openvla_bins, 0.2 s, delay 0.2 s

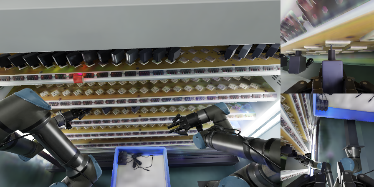R 178 212 836, -85 45 28, 16 73 -66, 24. L -423 121 1096, 65 -31 69, -73 -50 47, 32. Camera 948, -2 -67 -74

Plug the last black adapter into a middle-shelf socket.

128 128 128 128 128 128 71 128 129 129 128 128 128 0
